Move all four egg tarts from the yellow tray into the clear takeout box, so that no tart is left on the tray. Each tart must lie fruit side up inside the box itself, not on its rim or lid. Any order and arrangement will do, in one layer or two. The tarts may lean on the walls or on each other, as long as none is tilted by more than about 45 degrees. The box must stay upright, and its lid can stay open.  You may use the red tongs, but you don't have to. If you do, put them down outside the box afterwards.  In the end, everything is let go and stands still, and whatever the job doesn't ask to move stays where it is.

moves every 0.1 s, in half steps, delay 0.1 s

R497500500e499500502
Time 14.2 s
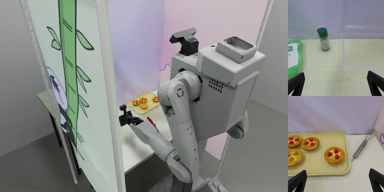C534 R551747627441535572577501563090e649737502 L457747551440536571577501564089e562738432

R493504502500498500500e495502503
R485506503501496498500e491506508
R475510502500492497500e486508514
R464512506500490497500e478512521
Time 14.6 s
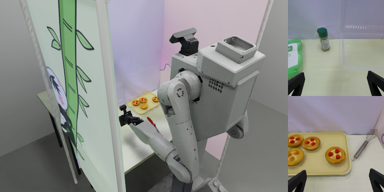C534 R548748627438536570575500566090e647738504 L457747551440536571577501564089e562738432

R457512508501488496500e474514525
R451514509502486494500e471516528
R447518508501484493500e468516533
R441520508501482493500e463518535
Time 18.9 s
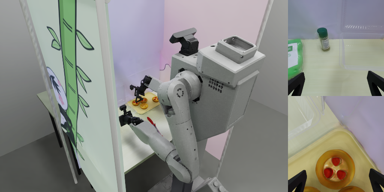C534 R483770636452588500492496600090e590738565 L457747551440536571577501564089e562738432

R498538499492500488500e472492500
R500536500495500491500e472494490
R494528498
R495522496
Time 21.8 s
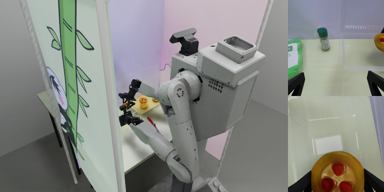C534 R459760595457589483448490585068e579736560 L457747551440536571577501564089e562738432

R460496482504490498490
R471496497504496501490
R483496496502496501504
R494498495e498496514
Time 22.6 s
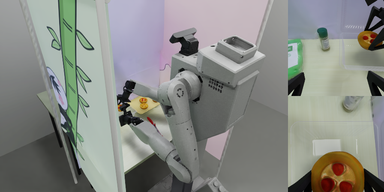C534 R454760593458589483444489582068e575733563 L457747551440536571577501564089e562738432

R500498503500500500490
hold
R500500500500500500504
hold
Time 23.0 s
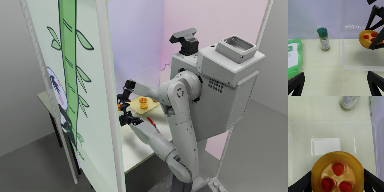C534 R454760594458589483444489582068e575733564 L457747551440536571577501564089e562738432

R501500498500500500490
R491510492499500494490
R479518485496500489504
R468528479496500486500
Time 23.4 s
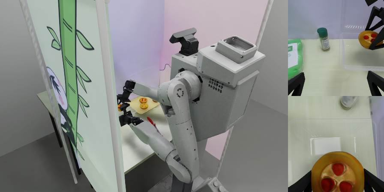C534 R453763594461591483444491583068e573731564 L457747551440536571577501564089e562738432

R461528472494498485490e453470513
R469538477496498486490e462472515
R481544495497500487504
R493542505501502493500
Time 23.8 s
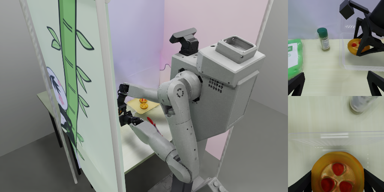C534 R447770589470593480443499582068e566727566 L457747551440536571577501564089e562738432

R498542499500500497490
R498528496
R498522490497500500504e502500507
R499514489e504500508
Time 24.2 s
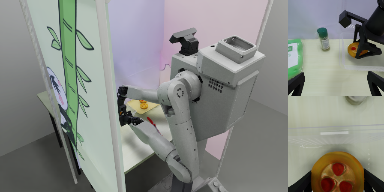C534 R447776590471593480444500583068e565726566 L457747551440536571577501564089e562738432

R503508497501498498490
R501498508
R499498504500500500504
hold
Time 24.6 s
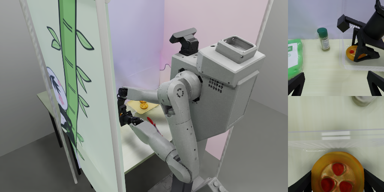C534 R447778589472594480443501582068e565727566 L457747551440536571577501564089e562738432

R498498499500500500490
hold
R500500500500500500504
R500500500500500500524
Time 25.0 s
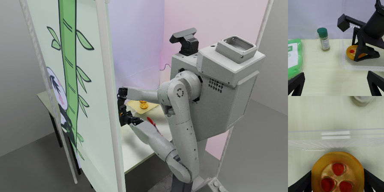C534 R447778589472594480443500582068e565726567 L457747551440536571577501564089e562738432

R500498500500500500523
R498478499500500500515
R500460500
R503434505502500507500
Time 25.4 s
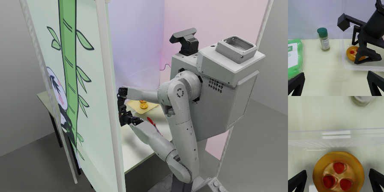C534 R447775589472594479443502582089e567727568 L457747551440536571577501564089e562738432

R508418512504500514500e535510529
R551438529506504521500e582536524
R591464550505508525500
R632502563501522514500
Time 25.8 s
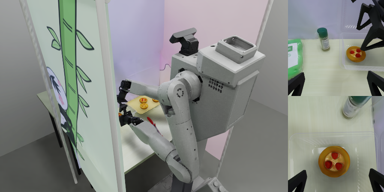C534 R452756594456589484446488583089e577730571 L457747551440536571577501564089e562738432

R651528563497530500500
R646522562497532497500
R636510561497530500500e596538453
R629508571499532502500e576532443
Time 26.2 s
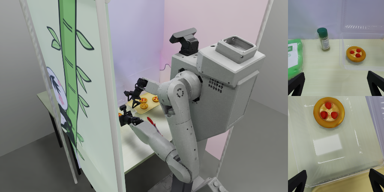C534 R481760609454588492465490593089e600739568 L457747551440536571577501564089e562738432

R623510574499534502500e567526444
R619520570494532501500
R612520578496532499500
R607516587497530500500e528510466
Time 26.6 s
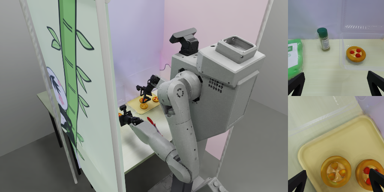C534 R507761629452588504492491599089e611743561 L457747551440536571577501564089e562738432

R604512591499530502500e509510464
R583514572496526502500
R567518548496520502500
R557524544497518500500e483506470
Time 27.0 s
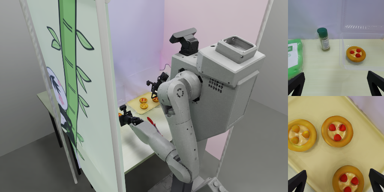C534 R524762646452587513510491599089e613744556 L457747551440536571577501564089e562738432

R551532542497518500500e468506463
R518536513496510502500
R497536487495504503500
R501524493e478502474
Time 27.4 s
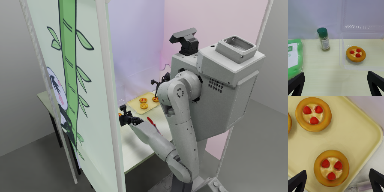C534 R529766650453587516518492598089e610745553 L457747551440536571577501564089e562738432

R504512495e483502483
R499504494
R497502495
hold
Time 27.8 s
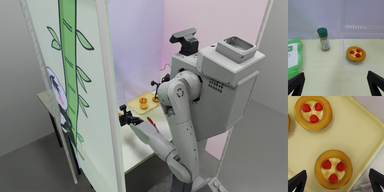C534 R529768650453587516519492598089e608745551 L457747551440536571577501564089e562738432

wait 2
R498514496495498496500
R499528494492500494500
R500538497489500491500
R502536501489500491500e474496507
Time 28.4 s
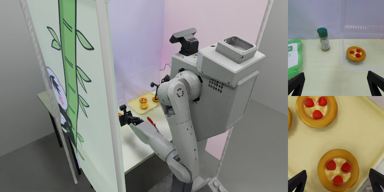C534 R529773648455589511518497598089e607745551 L457747551440536571577501564089e562738432

R501530506494500495500e470496499
R495524503
R491520495
R497518497
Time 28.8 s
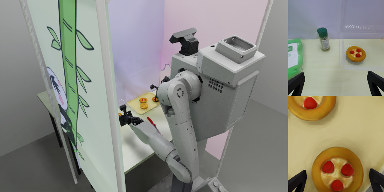C534 R530778649458590508518500598089e604744551 L457747551440536571577501564089e562738432

R500510500
R500504500
hold
hold
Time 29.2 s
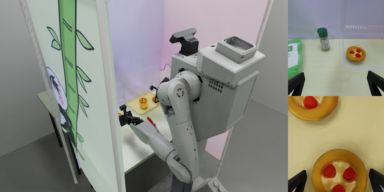C534 R529779649458590508518499598089e604744551 L457747551440536571577501564089e562738432

R499500502498500499471
R499500502498500499471
R500502500500500500484
R500500500500500500494
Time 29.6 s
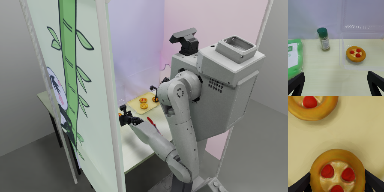C534 R529780649458590508518500598068e604744551 L457747551440536571577501564089e562738432

R500500500500500500494
R500500500500500500494
R500484500500500500504
R500464500
R497442497501496498500
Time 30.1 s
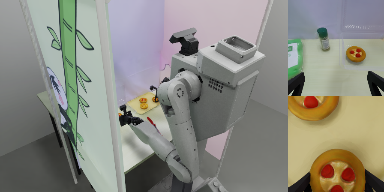C534 R529778648458591506518501598068e604744552 L457747551440536571577501564089e562738432

R493426502504490501500
R465430486506482502500
R440440469507476501500e480494512
R411464441506470502500e467496499
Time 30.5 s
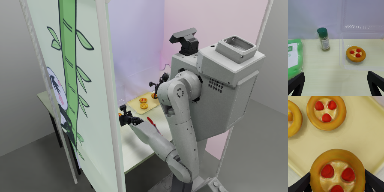C534 R522765643458591504504498600068e603744555 L457747551440536571577501564089e562738432

R390478426506468505500
R386488421505466504500
R391488428505466504500
R393488432506466502500
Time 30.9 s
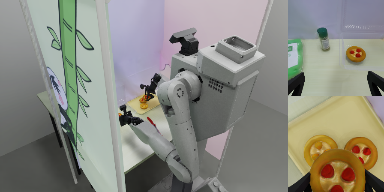C534 R502763629456590497482495598068e597742555 L457747551440536571577501564089e562738432

R391486430506466502500e469486528
R393486432505468504500e471484535
R405488442506470502500
R423490465509476502500
